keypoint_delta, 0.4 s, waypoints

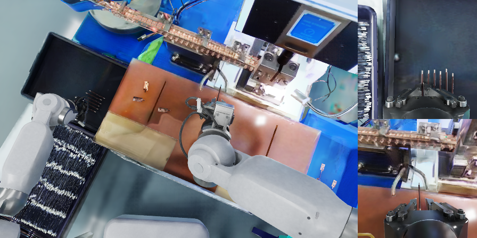R 121 749 272, 18 70 69, 97 0 -25, 17. L -380 1021 338, 1 94 34, 40 -32 86, 4. Camera 771, 0 96 27, 100 0 0

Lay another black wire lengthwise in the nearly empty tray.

R501503498495501501504501499 L499500500498501496502498504
